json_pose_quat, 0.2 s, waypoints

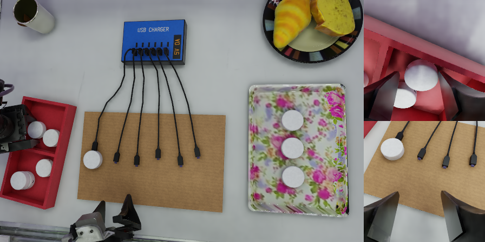R 173 78 70, 89 25 -38, 27 -96 0, 65. L 343 352 28, -11 33 -94, 96 26 -2, 58. Camera 300 -206 705, 11 19 -98, 2 -98 -19
{"right": {"position": [0.173, 0.078, 0.070], "rotation": [0.076, -0.822, -0.112, -0.553], "gripper": 0.065}, "left": {"position": [0.343, 0.352, 0.028], "rotation": [0.145, -0.599, -0.782, -0.099], "gripper": 0.058}}

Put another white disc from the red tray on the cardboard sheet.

{"right": {"rotation": [0.077, -0.822, -0.111, -0.553], "gripper": 0.066}, "left": {"position": [0.347, 0.351, 0.026], "rotation": [0.141, -0.598, -0.782, -0.102]}}
